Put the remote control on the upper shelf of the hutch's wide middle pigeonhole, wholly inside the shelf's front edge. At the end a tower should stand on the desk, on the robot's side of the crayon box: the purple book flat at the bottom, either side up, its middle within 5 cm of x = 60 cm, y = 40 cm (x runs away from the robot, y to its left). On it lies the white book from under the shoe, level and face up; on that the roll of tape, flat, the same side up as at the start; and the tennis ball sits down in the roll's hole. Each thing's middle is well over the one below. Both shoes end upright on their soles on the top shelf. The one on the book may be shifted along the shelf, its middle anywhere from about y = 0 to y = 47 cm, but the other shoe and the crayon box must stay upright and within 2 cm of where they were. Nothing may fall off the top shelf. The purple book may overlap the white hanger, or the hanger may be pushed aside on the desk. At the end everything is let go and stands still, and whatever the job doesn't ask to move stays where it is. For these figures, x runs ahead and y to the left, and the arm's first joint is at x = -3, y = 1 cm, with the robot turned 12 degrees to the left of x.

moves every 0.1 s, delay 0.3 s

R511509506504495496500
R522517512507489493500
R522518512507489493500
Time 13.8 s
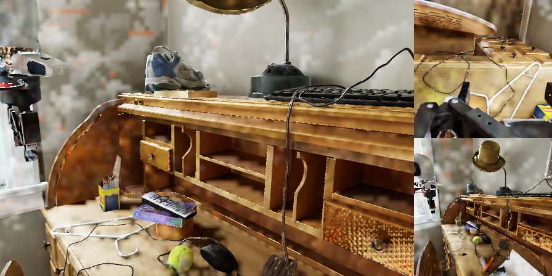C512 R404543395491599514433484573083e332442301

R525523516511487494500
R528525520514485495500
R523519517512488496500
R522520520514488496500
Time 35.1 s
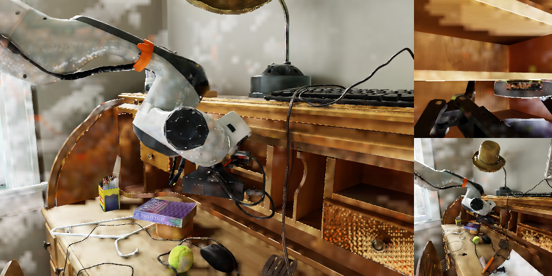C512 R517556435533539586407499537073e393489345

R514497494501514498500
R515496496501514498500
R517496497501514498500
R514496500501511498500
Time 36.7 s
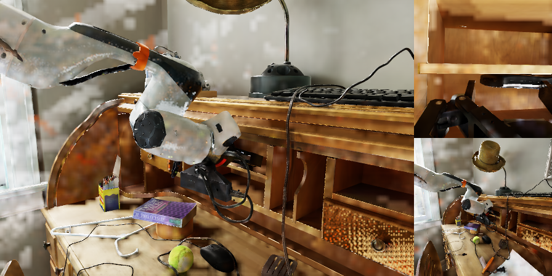C512 R529554431563535569426500568073e391493350

R504501502
R503500502
R502498501
R501498499
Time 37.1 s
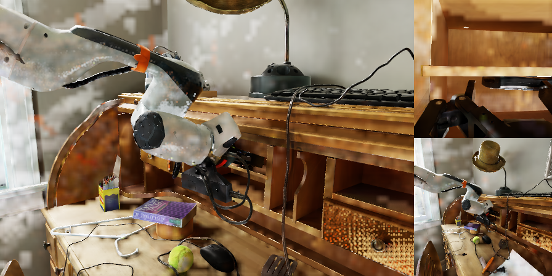C512 R530555431565535567428500570073e392495351

R500498499
hold
hold
hold
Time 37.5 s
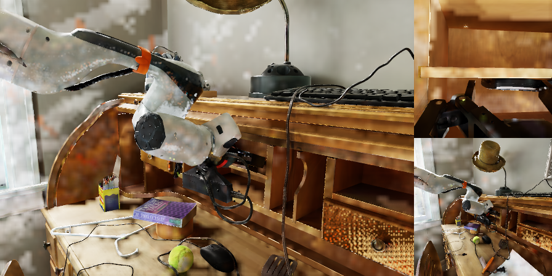C512 R531555432566534567429500570073e392496351

R498500500
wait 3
R490499493
R481498486
R470497476
R460495469
R455493468
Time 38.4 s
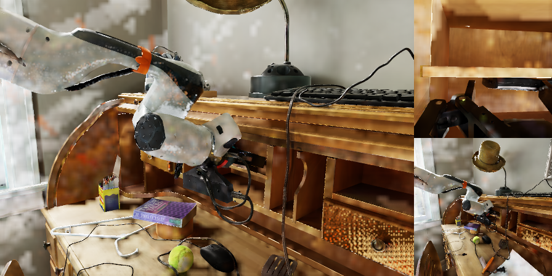C512 R531555431567534567429501571073e392495351

R449489468500497501500
R444487469498496501500
R442485470498496500500
R437474476493492499500
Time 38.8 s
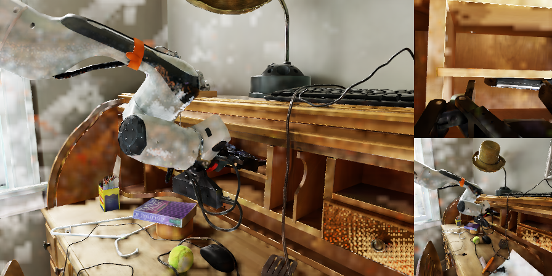C512 R525555424568534565430502572073e388485348

R433464481489489498500
R432453490487487497500
R432447495486486497500
R434445499490488499500
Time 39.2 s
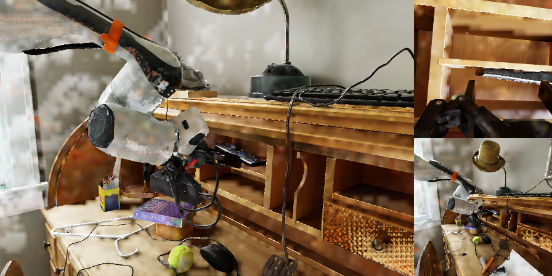C512 R512551418566537566428506569073e381472343

R436446502495490501500
R439448503502492504500
R441449504506493505500
R443450504508494506500
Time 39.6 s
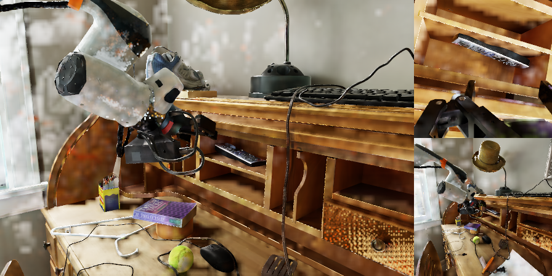C512 R497534420559541570420519557073e369459336

R444449505508495507500
R445448508509495507500
R446447509508495508500
R448447510508496508500
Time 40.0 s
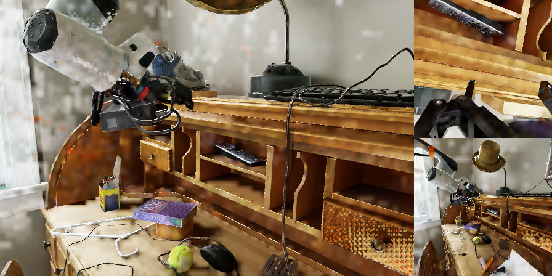C512 R482517425554538575416517551073e358451328

R450448510507497508500
R451448510507498508500
R453449510506498508500
R466467504504499507500
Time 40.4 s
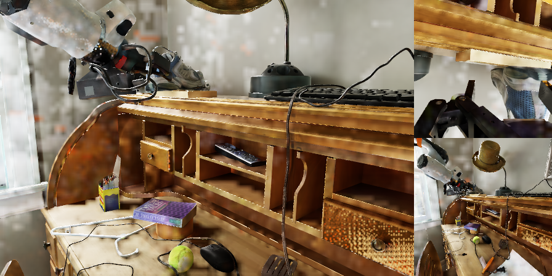C512 R469499430548533581413510548073e349446321

R479485498502500506500
R491501493501501505500
R497510492500501505500
R499511493500501505500
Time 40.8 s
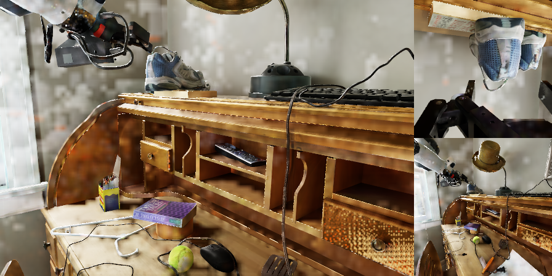C512 R457483435544529585411504545073e343444315

R500507494500501504500
R500502496
R499498498
R498497500
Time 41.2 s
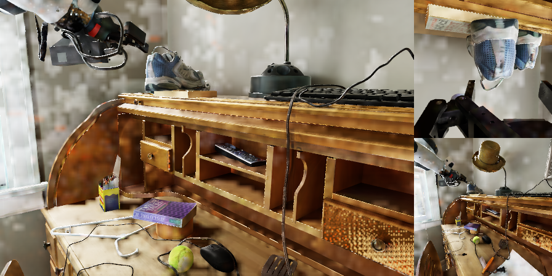C512 R455484434544530585411502546073e342443314

R497497501
R498499501
hold
hold
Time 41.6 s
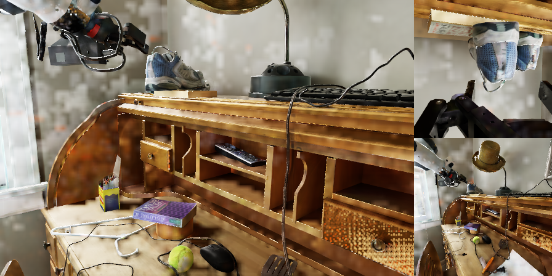C512 R455484433544531584411500547073e342443313

hold
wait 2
R508504514500500500511
R514509526500501500511
R517510531500501500509
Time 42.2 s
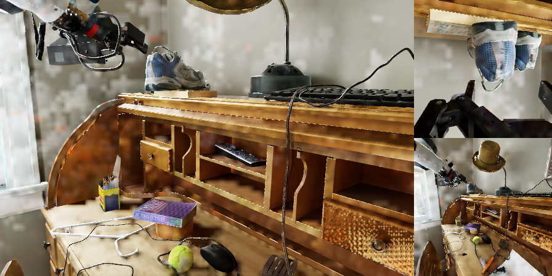C512 R455484433544531584411500546073e342443313

R524512540
R530513546
R529510541501503499500
R530510541501503499500
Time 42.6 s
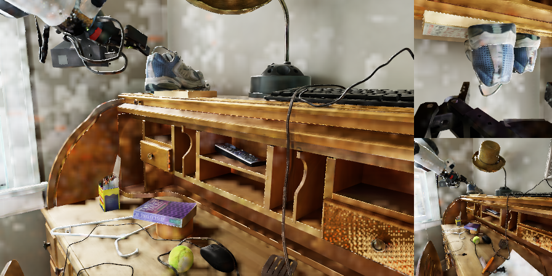C512 R455486437543531585411500545083e343444316

R529509539501504499500
R524505531501504499500
R523505529502504500500
R521504527502504500500
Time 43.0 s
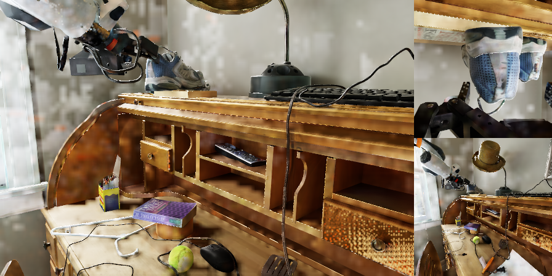C512 R460490446543532585411500545083e349447324

R521504525502504500500
R518503520502504500500
R517503519502504500500
R515503517502504500500
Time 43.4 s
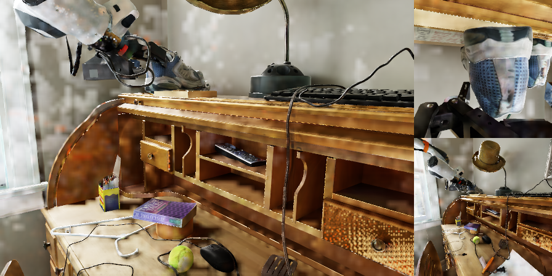C512 R463492452543532585411501545083e353449330

R515503517502503501500
R514503516502503501500
R514503516501503500500
R514503516501503500500
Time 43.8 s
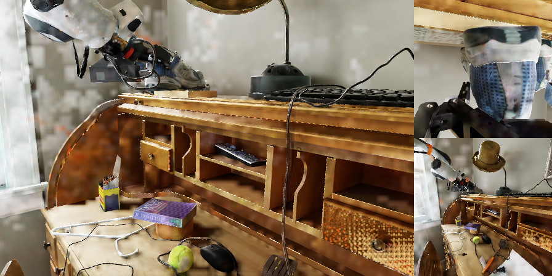C512 R466493456543532584411501545083e355452334

R513503515501503500500
R512503512501503500500
R511502510501503500500
R510501508501503500500
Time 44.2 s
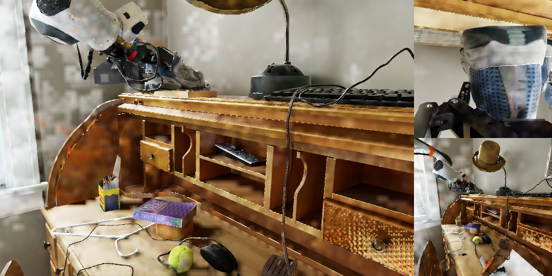C512 R467494459543531585411501545083e356453336

R509501507501503500500
R508501506501503500500
R508501506501503500500
R507501506
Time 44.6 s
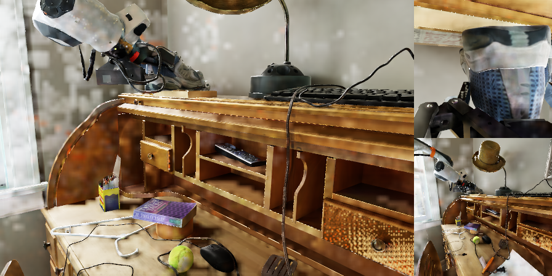C512 R468494460543531585411501545083e357454337

R506501504
R505500502
R503499500
R502500499
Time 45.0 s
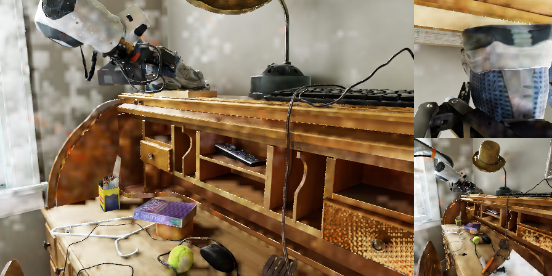C512 R469494461545531584412501547083e358455338

hold
hold
hold
hold
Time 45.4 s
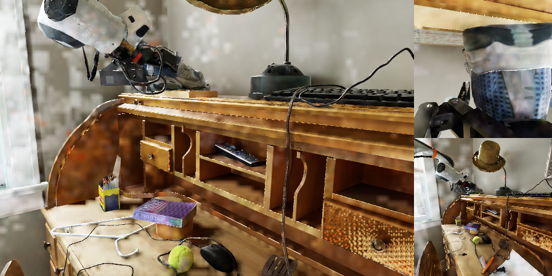C512 R470494462546530584412500548083e359456339

R499501499499500500460
R499500499499500500460
R499500499499500500460
R498501500499499500460
R498501500499499500460
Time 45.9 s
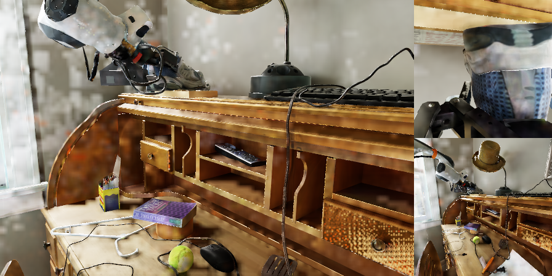C512 R471494462546530584412500548081e359456339

R498501500499499500460
R498501500499499500460
R498501500
R498501500
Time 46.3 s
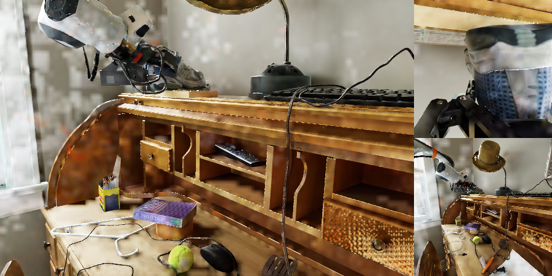C512 R471494462546530583412500548071e359456339

R498501500
R498501500
R500501502
R502501504
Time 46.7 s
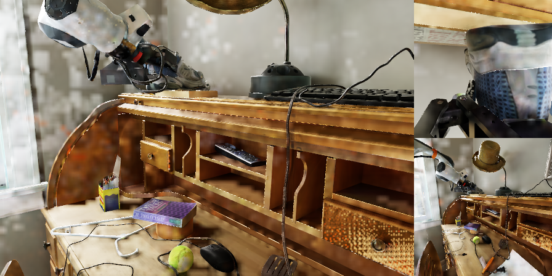C512 R471494462546531583412501548071e359456339

R504501505
R506501507499500501490
R508501509
R509502510
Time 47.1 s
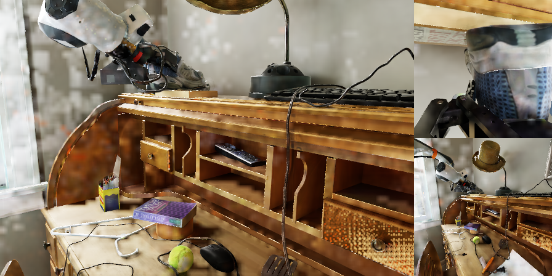C512 R471494462546531583412501548071e359456339

R508502509
R507501508
R506501506
R506500506
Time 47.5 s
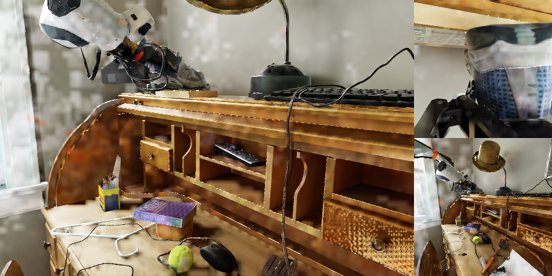C512 R471494462545533583412500548071e359456340

R506500505
R505500505
R504501503
R503500502
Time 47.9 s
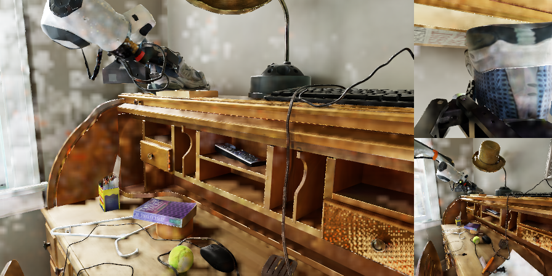C512 R472494463545533583412500548071e360457341

hold
hold
hold
hold
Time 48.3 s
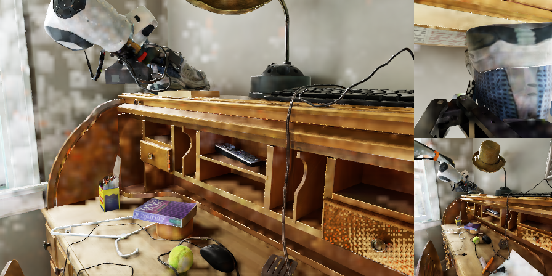C512 R473494464546532583412500548071e360458342

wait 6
R501485497
R502469495
R505449492
R504430490503500500490
R503413488505500499490
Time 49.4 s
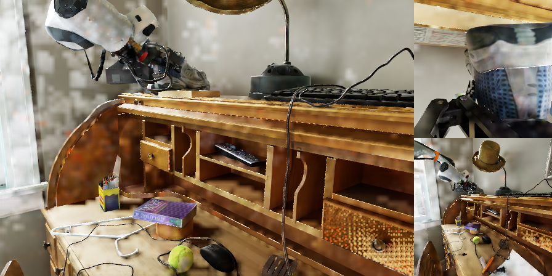C512 R474494464545533583412501548071e360458342

R499428490506499500490
R499425489506499500490
R488441503505499500490
R479450517504500500490
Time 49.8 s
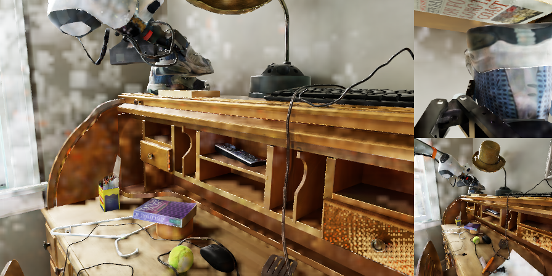C512 R477483462546534582413502548071e360457341

R471459528504501500490
R466469536504501500490
R468476537505502499490
R471481538505503498490
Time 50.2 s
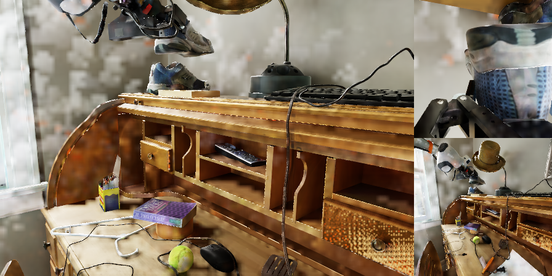C512 R477468461546532583412502548071e359455339

R481483528504504498490
R482483528504504498490
R482481529505504498490
R478480533505504498490
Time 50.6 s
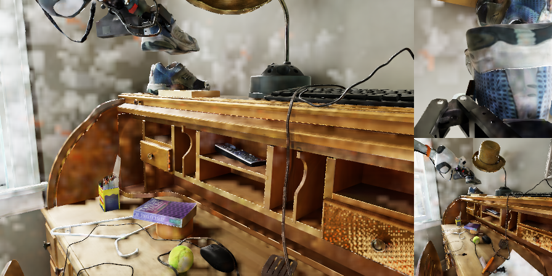C512 R465465474544532584412501547071e356456342

R482479527505504498490
R481479530506504498490
R480479531506504498490
R478479535506504498490
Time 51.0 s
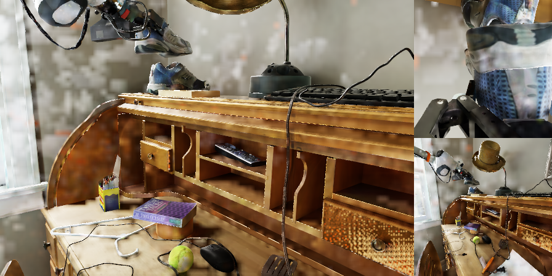C512 R459466482546532583412501548071e355458346

R483479528506504498490
R481479530506503497490
R481479532506503497490
R478478535506504497490
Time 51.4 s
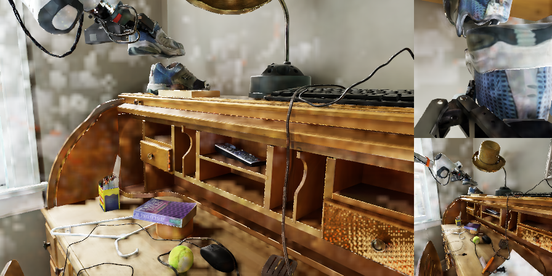C512 R451467492547532582413501549071e352462352

R483478529506503498490
R480480531506503498490
R480481533506503498490
R478481536506503498490
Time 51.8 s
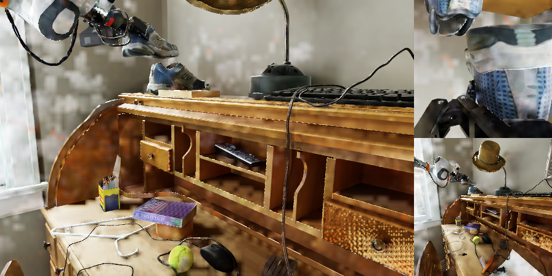C512 R445467500548532582414501550071e349465358

R482481530505502499490
R485492530505501499490
R489501529505502499490
R491508529505502499490
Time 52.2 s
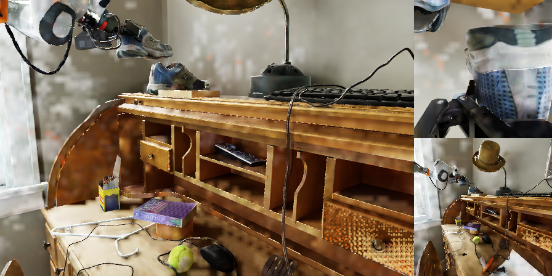C512 R436467511550530581415502552071e346472365

R498517523505502499490
R503523517505501499490
R510525510506501498490
R513512504507501498490
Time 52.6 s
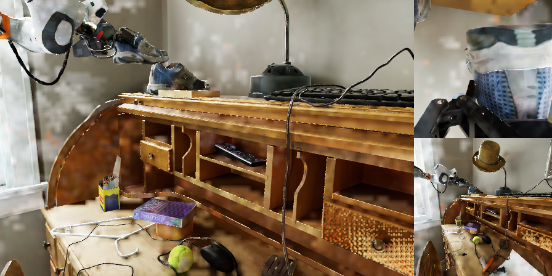C512 R431473519551529581415502553071e346480371

R515511501508501499490
R514509499507500499490
R512508499507500499490
R511507498507500499490
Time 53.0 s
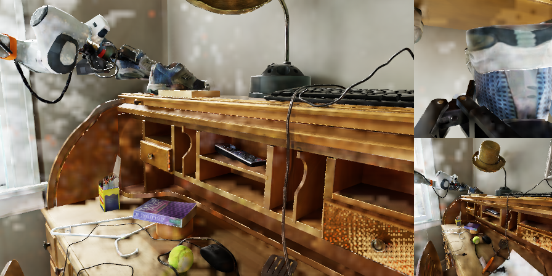C512 R431486524552530580416503554071e346487375

R509498498506500499490
R507495497506500499490
R505492496506500498490
R504491496506499498490
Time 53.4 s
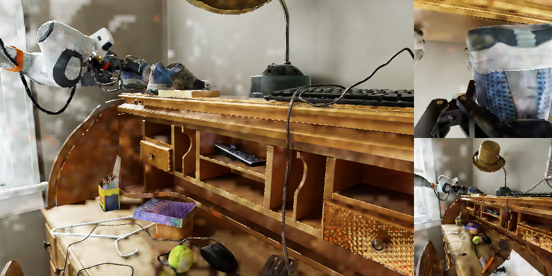C512 R434495524552529580416502554071e348490376

R504491495505500498490
R505492494505500499490
R505495494504500499490
R505498494504500499490
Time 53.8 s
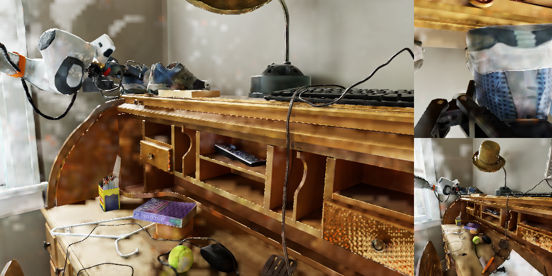C512 R434498525552528581416502554071e349492377

R505500494503500499490
R505500494
R505500494
R505500494
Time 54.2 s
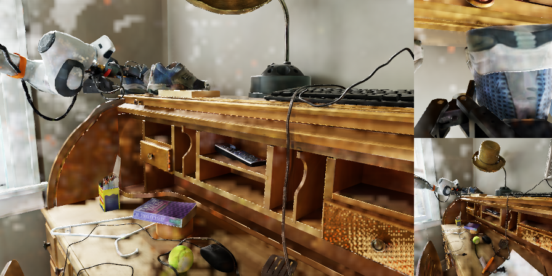C512 R434498525552526581416501554071e350492377

R505500494
R505500494
R505500495
R505500495
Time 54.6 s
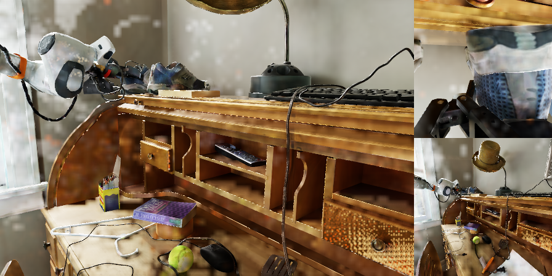C512 R434498525552524582416501554071e350492377

R505500495
R504500495
R504500496
R504500496
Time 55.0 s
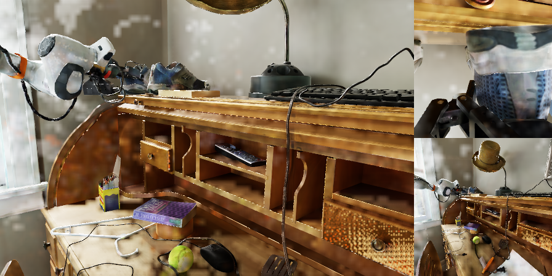C512 R434499525552523582415500553071e350492377

R503500497
R503500497
R502500498
hold
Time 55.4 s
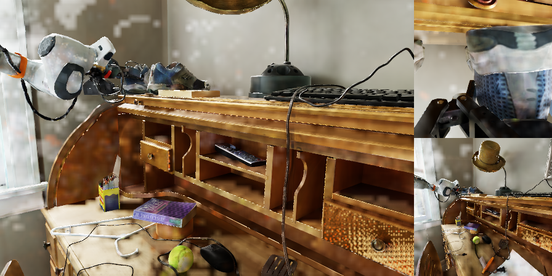C512 R435499524552523582416500554071e350492376

hold
hold
hold
hold
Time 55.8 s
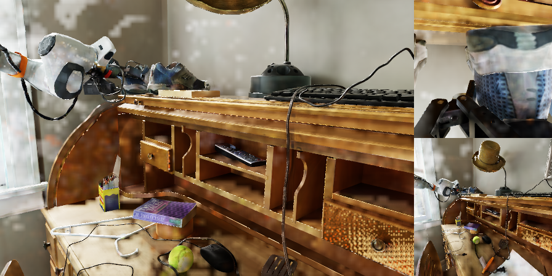C512 R435499523552524582416500554071e350491376

R500500501500500500514
R500500501500500500513
R500500501500500500513
R499499501500500501508
R496497503
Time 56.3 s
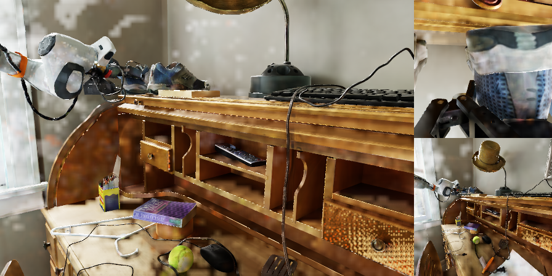C512 R436499523552524582416501554073e350491376

R495497503
R495497503
R495497503
R495496503
R496496503
